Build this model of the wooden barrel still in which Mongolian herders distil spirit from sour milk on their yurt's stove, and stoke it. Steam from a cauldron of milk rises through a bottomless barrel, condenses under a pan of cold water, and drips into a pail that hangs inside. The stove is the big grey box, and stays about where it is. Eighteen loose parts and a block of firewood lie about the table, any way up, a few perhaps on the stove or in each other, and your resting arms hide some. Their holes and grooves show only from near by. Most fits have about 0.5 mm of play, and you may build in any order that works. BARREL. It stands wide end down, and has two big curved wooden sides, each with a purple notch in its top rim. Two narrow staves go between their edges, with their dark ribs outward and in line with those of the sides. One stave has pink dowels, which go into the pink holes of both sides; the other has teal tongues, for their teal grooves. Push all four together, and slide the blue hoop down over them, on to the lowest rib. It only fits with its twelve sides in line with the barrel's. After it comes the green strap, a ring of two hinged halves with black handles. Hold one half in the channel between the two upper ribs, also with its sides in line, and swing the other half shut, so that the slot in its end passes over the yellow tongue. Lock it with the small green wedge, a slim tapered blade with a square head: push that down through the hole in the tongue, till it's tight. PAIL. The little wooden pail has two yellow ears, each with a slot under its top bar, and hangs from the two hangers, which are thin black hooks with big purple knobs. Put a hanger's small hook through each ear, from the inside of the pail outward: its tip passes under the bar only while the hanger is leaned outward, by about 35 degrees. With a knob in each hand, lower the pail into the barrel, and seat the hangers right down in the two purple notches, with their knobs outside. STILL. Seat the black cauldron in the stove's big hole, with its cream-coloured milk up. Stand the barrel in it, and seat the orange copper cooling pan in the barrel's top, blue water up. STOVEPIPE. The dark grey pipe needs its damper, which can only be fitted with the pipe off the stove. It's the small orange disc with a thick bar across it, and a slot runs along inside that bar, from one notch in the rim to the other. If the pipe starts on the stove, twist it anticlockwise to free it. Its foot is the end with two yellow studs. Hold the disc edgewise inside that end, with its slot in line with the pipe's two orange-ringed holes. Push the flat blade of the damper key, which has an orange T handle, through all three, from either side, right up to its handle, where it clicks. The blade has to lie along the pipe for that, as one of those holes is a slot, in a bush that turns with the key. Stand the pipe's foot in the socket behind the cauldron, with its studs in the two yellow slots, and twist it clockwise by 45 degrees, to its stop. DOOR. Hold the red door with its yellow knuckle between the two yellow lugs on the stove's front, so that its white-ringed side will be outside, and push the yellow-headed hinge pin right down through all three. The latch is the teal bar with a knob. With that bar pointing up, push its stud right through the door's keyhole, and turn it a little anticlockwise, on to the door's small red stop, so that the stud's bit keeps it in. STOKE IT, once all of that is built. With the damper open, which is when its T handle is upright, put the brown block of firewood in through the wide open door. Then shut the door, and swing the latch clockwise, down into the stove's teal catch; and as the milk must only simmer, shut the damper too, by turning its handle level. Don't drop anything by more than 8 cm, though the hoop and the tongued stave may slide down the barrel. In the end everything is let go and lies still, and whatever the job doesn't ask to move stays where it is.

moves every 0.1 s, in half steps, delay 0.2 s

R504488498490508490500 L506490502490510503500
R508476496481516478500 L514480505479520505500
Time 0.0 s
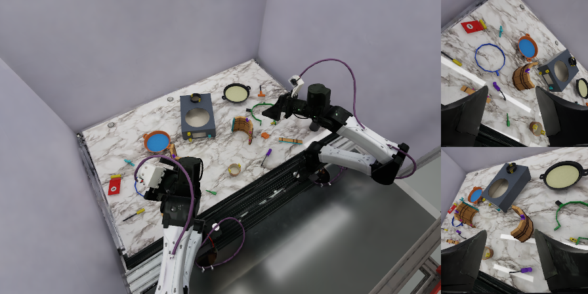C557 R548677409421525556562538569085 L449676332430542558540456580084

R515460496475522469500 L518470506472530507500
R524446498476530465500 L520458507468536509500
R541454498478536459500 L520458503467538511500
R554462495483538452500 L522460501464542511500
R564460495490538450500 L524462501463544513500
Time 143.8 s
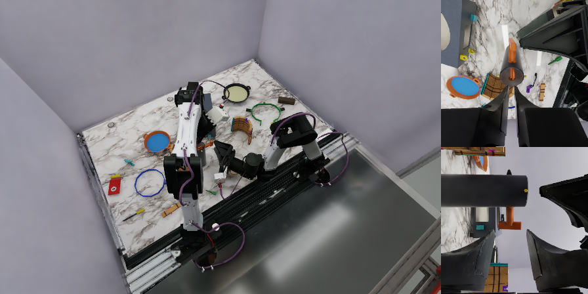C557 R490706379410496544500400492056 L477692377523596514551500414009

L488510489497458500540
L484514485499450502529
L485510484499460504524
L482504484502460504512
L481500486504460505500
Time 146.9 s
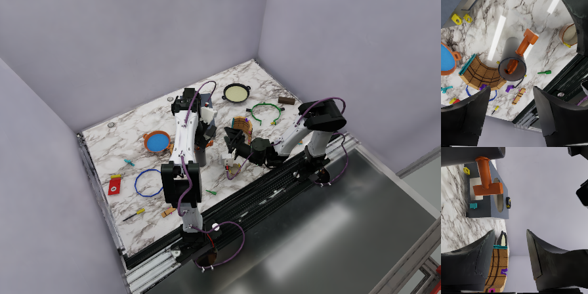C557 R502700393416509553499401515056 L473695373513597522586500449075

R545504553460514493500
R554500562455520494500
R557488567451524499500
R552482561449524502500
R546482559449524502500
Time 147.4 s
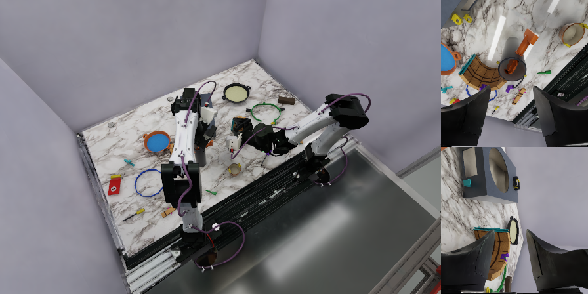C557 R512698405423523559500407536056 L473695373513597522586500449075

R547484555449524502500
R546484552450524503500
R547484550451526506500
R547480547451526509500
R545478546453528510500 L503510502
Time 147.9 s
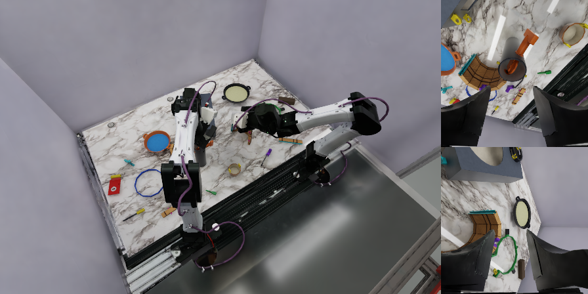C557 R522695418434539564510420560056 L473695373513597522586500449075

R545474543453528513500 L504522505
R543472542455528514500 L507534508
R542472541455530514500 L508544506
R540472540456530515500 L510548507
R539478539458530513500 L510546510
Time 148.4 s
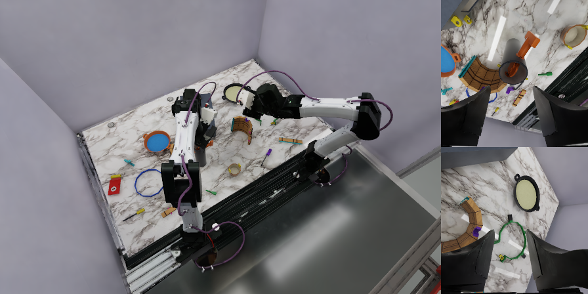C557 R532693429445553564527439574056 L473697373513597522586500449075

R540484537456532512500 L510546513
R537484535458530513500 L510544513
R523484522469522512500 L511534508
R512486507480512510500 L512534507
R501490496488504506500 L512536507
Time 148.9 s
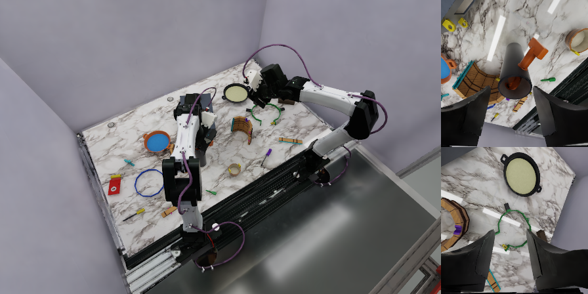C557 R540689438455565561548459578056 L473704375513597522586500449075

R497486498494500505500 L512532504
R493480500 L510530503
R493476502 L510524503
R492474504502500507500 L510524503
R494478505504500505500 L512528501
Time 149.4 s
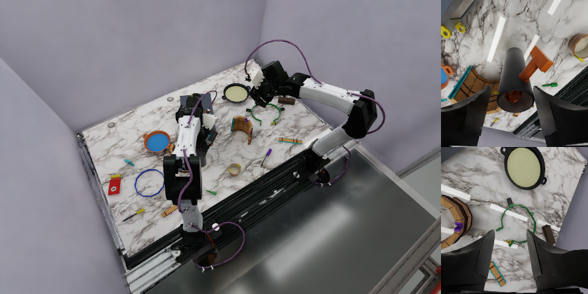C557 R542691438457569558551466579056 L474709376513597522586500449075

R496488505 L510530500
R499494502 L511530498
R500496503 L511528498
L510528500
L508522499
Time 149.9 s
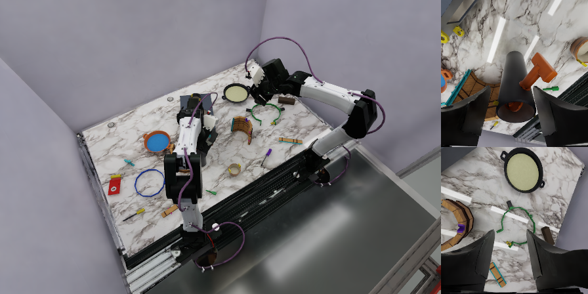C557 R541688438455568558552466579056 L475712377513597523586500449075

L508518496
L508514496
L508512493
L508512493
L508512493
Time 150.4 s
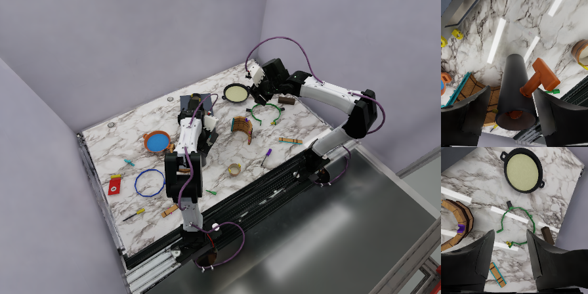C557 R541688438455568558552466579056 L475714378513596523586500449075

L506508492
L502504497
hold
hold
hold
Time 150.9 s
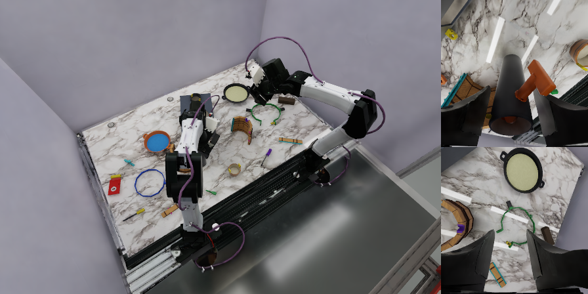C557 R541688438455568558552466579056 L476715377513597522586499449075

L497500500500502500463
L498500499500502500463
L498500499500502500473
L498500499500502500489
L498500499501502498489
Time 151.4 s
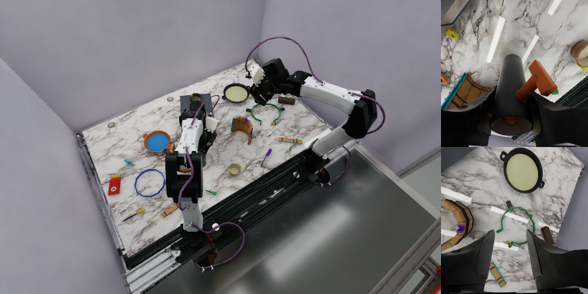C557 R541688438455568558552466579056 L476715377513597522586500450050

L498500499501502498489
hold
hold
hold
hold
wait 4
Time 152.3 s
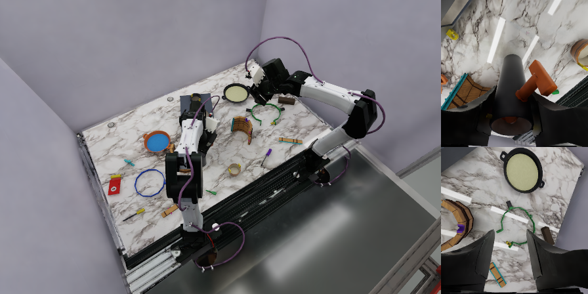C557 R541688438455568558552466579056 L476715377513597522586500449050

R487494488488502509518 L504470501502502501490
R475490477475504517518 L506440502506506502490
R473490475474504518513 L506436502506506502490
R468490466465506521500 L510412507520514507490
R468500456455508521500 L516396512532524511490
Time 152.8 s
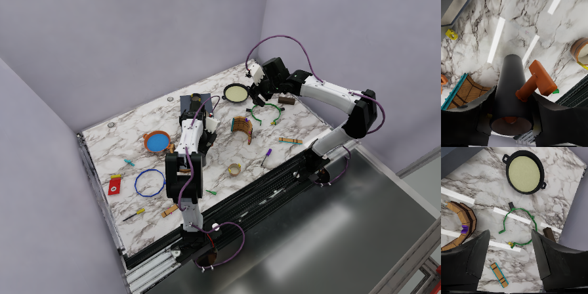C557 R539686438452567557553471579074 L476714376513597521585500448050

R464500448446508522500 L522384511539532514490
R462498444442510524500 L519380514545534516490
R462498440438510524500 L515388516546532519490
R462498440436512522500 L513394520546532522490
R461498439436512520500 L513398522548532523490
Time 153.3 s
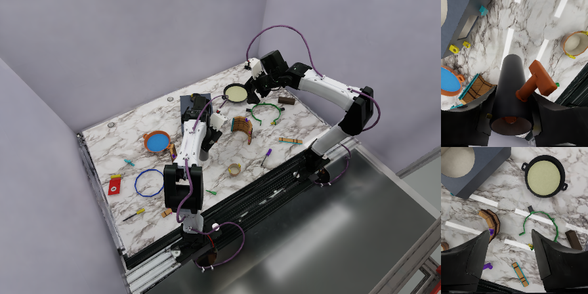C557 R532682433443570544558496581074 L480702376515593533575511435050

R462498437432512517500 L512400524549532524490
R462496437432512514500 L511400523551530523490
R463494435433512513500 L512400521551528523490
R463494435432514512500 L513398522552528524490
R464492434431512509500 L517394525553528522490
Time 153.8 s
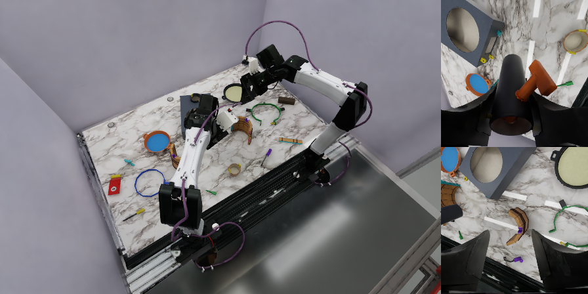C557 R524680425436572525562529573074 L484688377515585550558534426050

R464490434430512508500 L515392526555526523490
R463490435431512506500 L515390526556524522490
R464490434430512503500 L508410523545516516490
R463488433429512502500 L502432521534506511490
R461486431428512499500 L495448521524498508490
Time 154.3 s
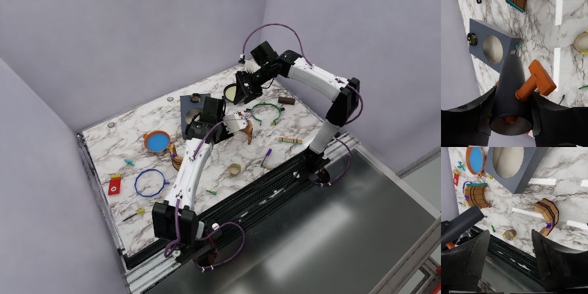C557 R517677419431572507564556554074 L489675379519573566537557427050

R462484427430510498500 L494460518519496504490
R462484427429508495500 L495462516516496502490
R463482425428508494500 L495462516514496501490
R464482428429508492500 L496464512514496501490
R465484429427508491500 L497468510513496500490
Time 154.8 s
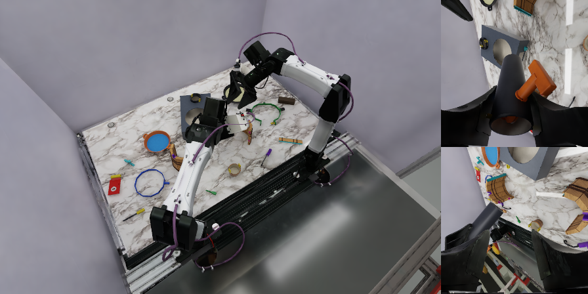C557 R510674412429570488565571527074 L489672380518569570533563430050

R465482429427508488500 L500472507511498498490
R465480429428508486500 L499476504507498498490
R464478431428508484500 L502480501
R467478431428506484500 L502486501
R477482443444504485500
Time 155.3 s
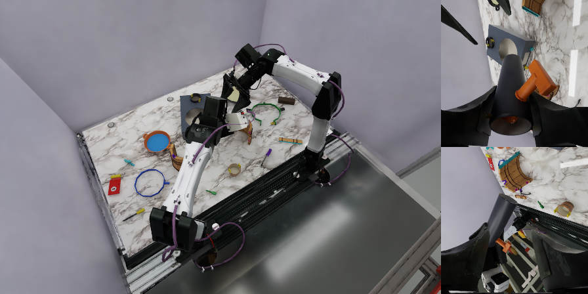C557 R502672405429564470568574497074 L489669381517565574533567434050

R481484448446502485500 L501506496
R481482451449502485500 L501508496
R481482451452502484500 L501508496
R486490455459500485500 L501508496
R489492457464498485500 L500508497
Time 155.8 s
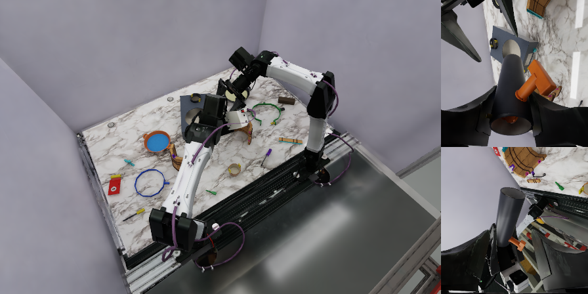C557 R497669399430557458570567475074 L489667382517564575534568435050

R490490463465498487500 L500508497
R490490463465498487500 L500508497
R490492460464498485500 L500506497
R490492460464498485500 L500504500
R490492463467496488500 L500504500
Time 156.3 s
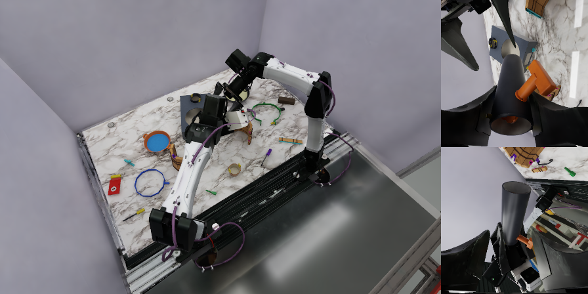C557 R494668396431554452572560465074 L489667381517564575534567434050

R494494468473496490500
R497496473479496492500
R499496474483496492500
R501496476485494494500
R501496476485494494500
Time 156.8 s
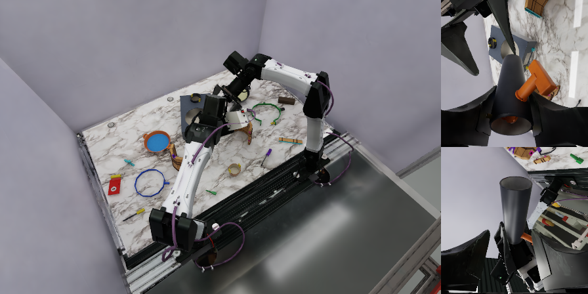C557 R493667394432552448573555459074 L489668381517565574534567434050

R501498478488494493500
R504502485489496494500
R503502492494498495500
hold
hold
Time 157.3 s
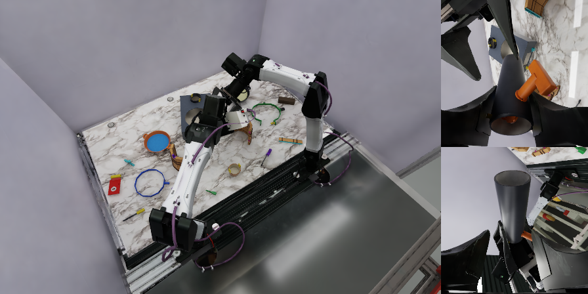C557 R493666391434550443575551458074 L489668381517565574534567434050

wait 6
R496504499
R492506494
R490508493
R487512490501498498500
R484514491
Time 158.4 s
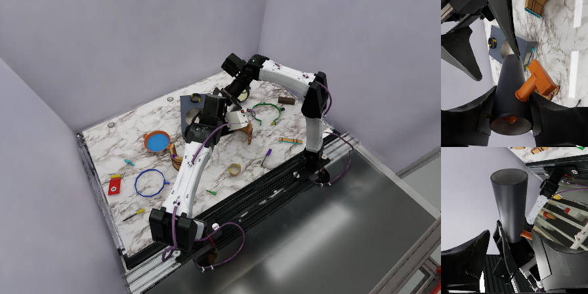C557 R493666391435549442576549457074 L489668381517565574534567434050

R485516494
R488510496
R492504501
R493504502
R495504504
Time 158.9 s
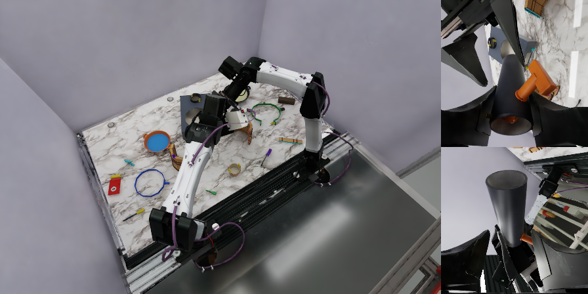C557 R491668388437550440577547458074 L489668381517565574534567434050

R495504504
R495504504
R496504502
R499506502
R499506502
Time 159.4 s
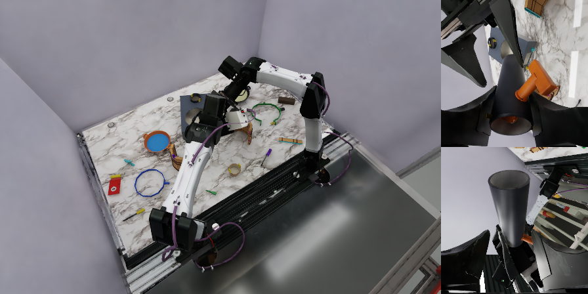C557 R491668389436549441577549458074 L489668381517565574534567434050

R502506501
R503504500
R503504500
R504504498
R504502498
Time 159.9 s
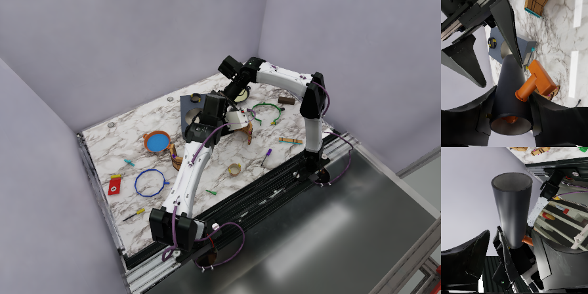C557 R490668389436550442576550458074 L489668381517565574534567434050

hold
R501496498
R500498497
R496500495
R493502492
R490504490
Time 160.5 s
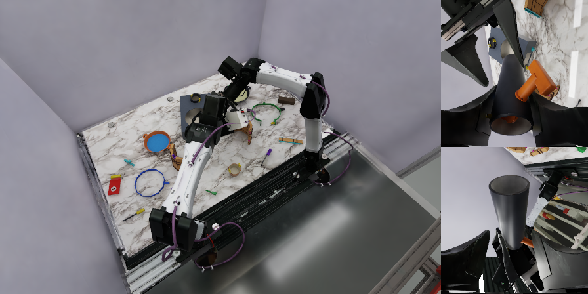C557 R490669389436550442577548458074 L489668381517565574534567434050

R490504490
R489504492
R490502493
R489500494
R490502493
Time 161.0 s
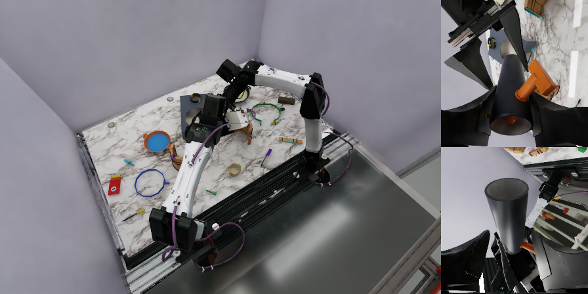C557 R489671387437551441577548458074 L489668381517565574534567434050

R489502492
R489504492
R488502493
R488502493
R489502494
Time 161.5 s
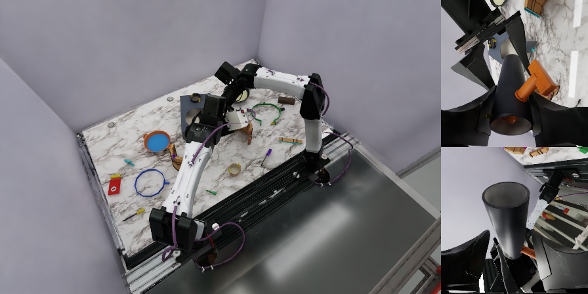C557 R487672385437551441577548458074 L489668381517565574534567434050

R488504493
R488504493
R491502496
R493502500
R496502502
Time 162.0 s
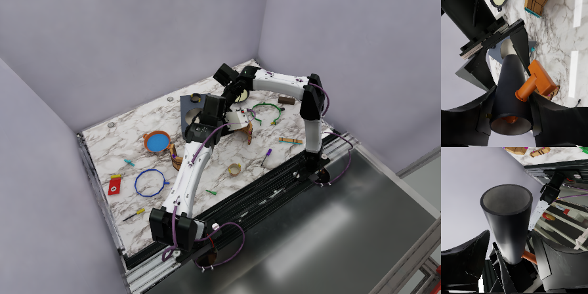C557 R485673383437550441577548458074 L489668381517565574534567434050

hold
hold
R499500502500500500464
R499500502500500500464
R499500502500500500474
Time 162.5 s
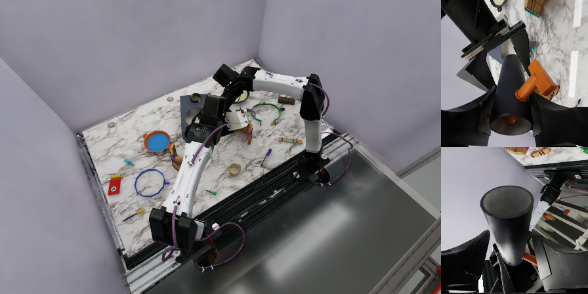C557 R485673383436550442577549458070 L489668381517565574534567434050

R499500502500500500490
R499498502500500500490
R499500502500500500490
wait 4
L500500500500502500515
L500500500500502500515
L501500498500502500513
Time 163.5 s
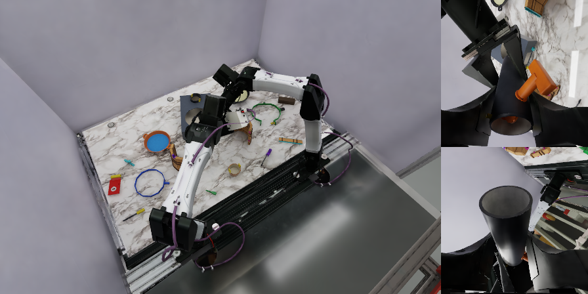C557 R485673383436551442577549458050 L489668381516565574534567434050

L502502497
L502504497
L500504497
R500496500 L500504497
R500496500 L497498490
R500494500 L498492483
R500494500 L495484474
R500494500 L491476466
L486454445
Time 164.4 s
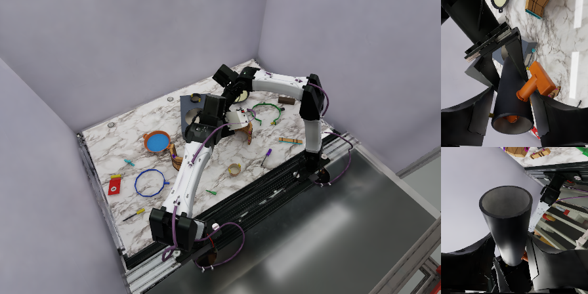C557 R485674384436551442577548458050 L489668382517564575534567434063

L482438430
L481422418
L480416413
L484440434
L488468456
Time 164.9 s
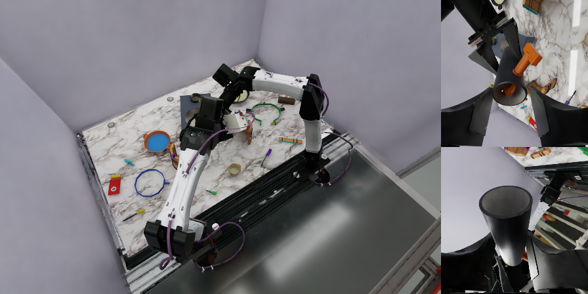C557 R485673384436551442577548458050 L487660373518564575534567434063

L492492477496496502500
L495498486
L496494492
L493492492
L495492494
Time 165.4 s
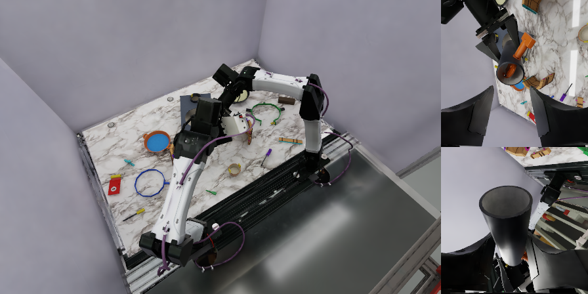C557 R485673384436551442577548458050 L486656367518564575533567434063

L496490495
L497490498
L498494499
L498496499
hold
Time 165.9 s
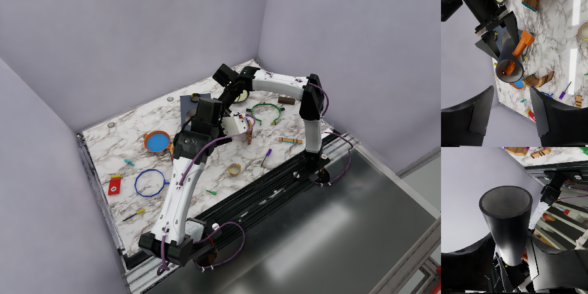C557 R485673383437551442577548458050 L485655366517565574533567434063

hold
hold
hold
hold
hold
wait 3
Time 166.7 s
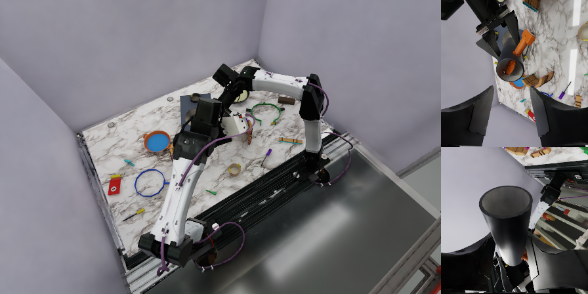C557 R485673383437551442577548458050 L485655366517564575534567435063

R495498516512498511490
R491496533523496522490
R484492548533494532490
R482492558541494538490
R480492567546494542490
R478494566549494541490
R478494566552494541490
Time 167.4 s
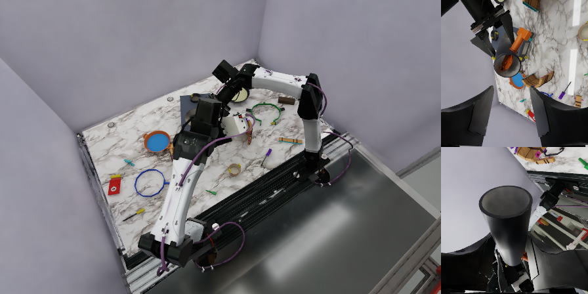C557 R483672388432549445572561467050 L485655366517564575534567435063

R476494567553496539490
R478496563551498535490 L485514524498498493500
R479498559549500531490 L469530545498494486500
R480500557547502527490 L460544565497492480500
R483502547537502520490 L476548559498498483500
